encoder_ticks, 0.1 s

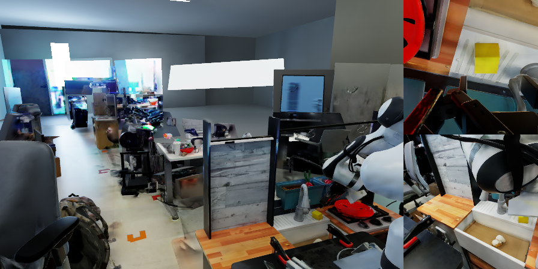R joints -57 62 27 -97 -3 169 -64, 631 -335 93, 43 13 -89, -35 94 -3, 68. Camera -349 609 747, 94 -27 -23, -27 -96 0
1398,2754,2358,944,2016,3975,1325,68

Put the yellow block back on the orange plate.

1392,2788,2365,978,2019,3955,1317,68
